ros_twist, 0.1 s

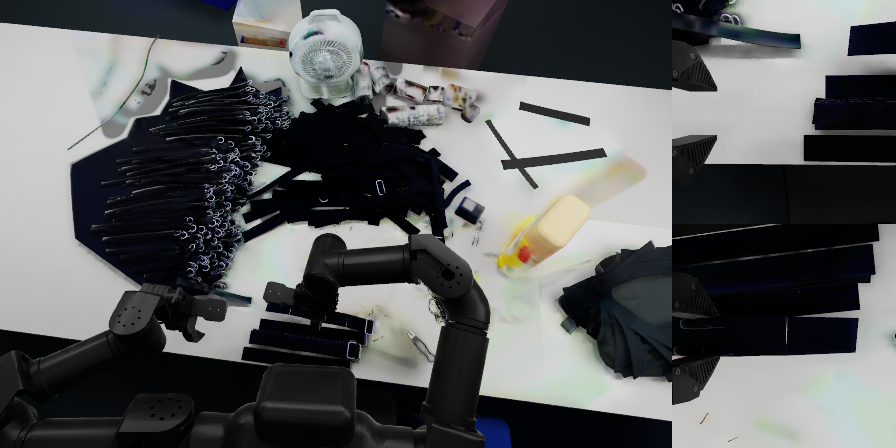R 303 2 88, 0 0 -100, 99 -16 0, 35. L 256 315 111, 0 -1 -100, -100 9 0, 42. Camera 79 -48 1267, 39 1 -92, 5 -100 1

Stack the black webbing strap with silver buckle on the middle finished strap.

right_twist: {linear: {x: -0.130, y: 0.074, z: 0.007}, angular: {x: 0.02, y: 0.01, z: 0.20}}
right_gripper: {position: 0.000}
left_twist: {linear: {x: 0.000, y: 0.000, z: 0.000}, angular: {x: 0.00, y: 0.00, z: 0.00}}
left_gripper: {position: 0.042}
